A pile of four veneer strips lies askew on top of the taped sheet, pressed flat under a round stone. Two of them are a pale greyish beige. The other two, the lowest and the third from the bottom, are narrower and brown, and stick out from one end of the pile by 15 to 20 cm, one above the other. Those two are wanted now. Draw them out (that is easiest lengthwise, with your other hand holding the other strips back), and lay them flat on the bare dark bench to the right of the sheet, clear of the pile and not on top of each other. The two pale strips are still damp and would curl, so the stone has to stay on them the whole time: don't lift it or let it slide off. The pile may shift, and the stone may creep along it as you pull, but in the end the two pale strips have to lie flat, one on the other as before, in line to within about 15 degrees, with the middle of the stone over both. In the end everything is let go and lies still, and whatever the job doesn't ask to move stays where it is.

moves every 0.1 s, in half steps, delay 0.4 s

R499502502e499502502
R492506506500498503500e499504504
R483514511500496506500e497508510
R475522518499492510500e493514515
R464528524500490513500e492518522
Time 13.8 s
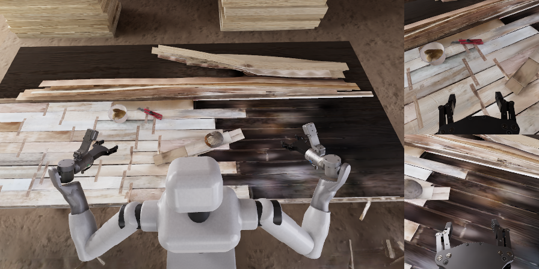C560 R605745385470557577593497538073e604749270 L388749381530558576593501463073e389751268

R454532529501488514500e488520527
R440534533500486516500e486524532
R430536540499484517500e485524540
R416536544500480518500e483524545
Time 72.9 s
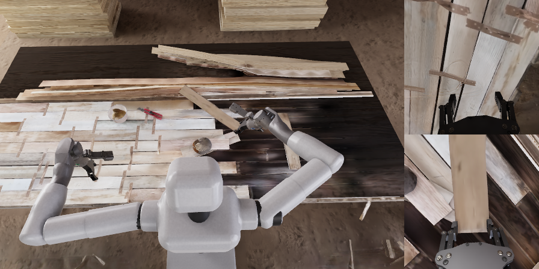C560 R551778422470587539561487578053e611691332 L362781356500600501533501406071e369700277

R590550393489548507490e519534393
R568550395489544507490e510532404
R548544399488536505490e503528416
R532536412489530507490e498528428
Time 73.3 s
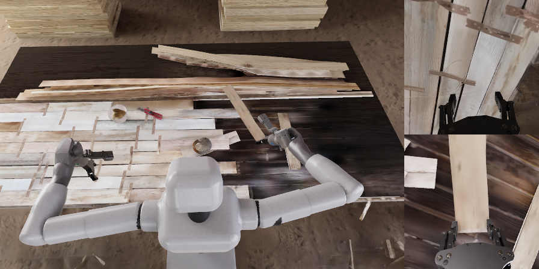C560 R587789404489589545591491540053e623698306 L362781356500600501533501406071e369700277

R516526435492524506490e495526441
R510518454495516503490e495518459
R503510471497508503490e496510473
R502504488e498504487
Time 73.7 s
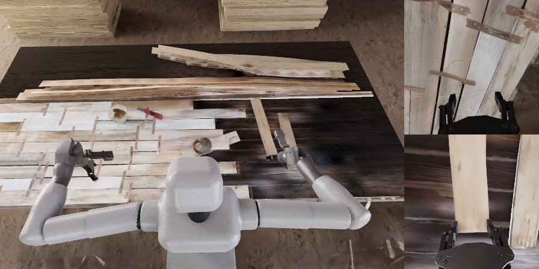C560 R600798385498592539599496515053e625703289 L362781356500600501533501406071e369700277

hold
hold
hold
hold
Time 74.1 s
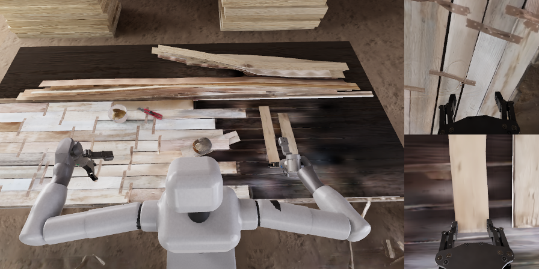C560 R602802374499593535600500502053e624707280 L362781356500600501533501406071e369700277

R501508498
R500516500
R503516500
R503510500
R503504500500500500520e502484510
R502502501500500500520e502484510
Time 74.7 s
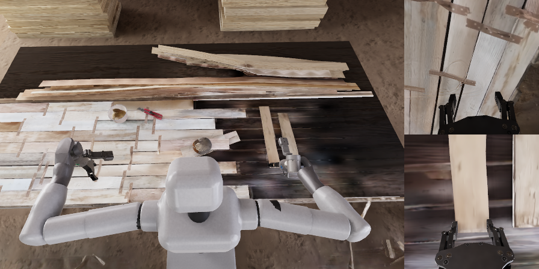C560 R602803374499593536600500502053e624707280 L362781356500600501533501406071e369700277

R503504497498500499515
hold
hold
hold
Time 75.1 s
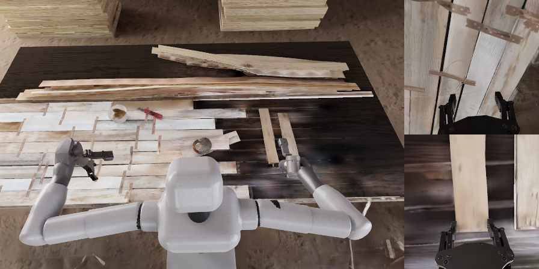C560 R602804374499593536600501502063e625706282 L362781356500600501533501406071e369700277

hold
R500460503
R500418503
R498396509
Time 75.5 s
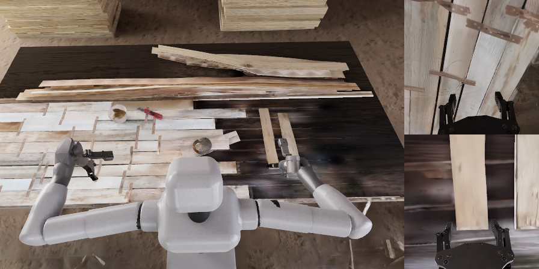C560 R603805374499594535600500502071e625705282 L362781356500600501533501406071e369700277

R498398509
R499438507
R499478507
hold
